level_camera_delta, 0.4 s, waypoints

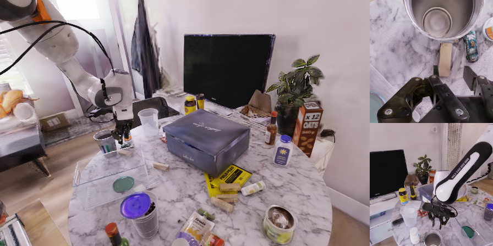R -338 477 754, -22 97 9, 35 -1 94, 44. Camera 575, -3 47 88, 100 7 0

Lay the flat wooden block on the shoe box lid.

R492536513500505503500
